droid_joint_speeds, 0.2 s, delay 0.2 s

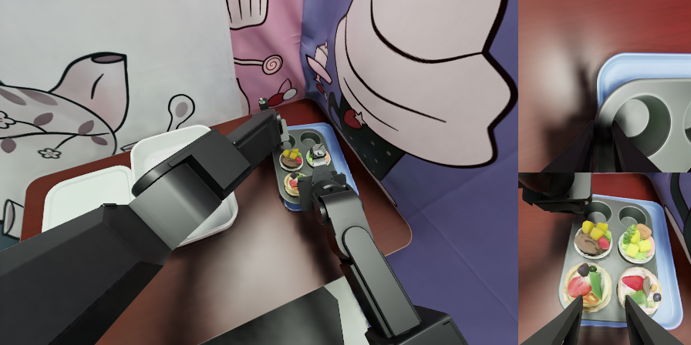R joints 6 4 23 -105 5 -11 54, 490 -100 123, 72 8 -69, 19 -98 9, 42. L joints 43 7 -48 37 54 35 -42, 673 -12 38, 35 -15 -92, 12 -97 20, 18. Torso joints 20. Base. Camera 218 26 628, 50 1 -86, 0 -100 -1

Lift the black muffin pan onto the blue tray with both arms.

[0.00, 0.00, 0.00, 0.00, 0.00, 0.00, 0.00, 0.58, 0.00, 0.02, 0.05, -0.15, 0.06, -0.17, 0.11, 1.00, 0.000, 0.000, 0.000, 0.00]
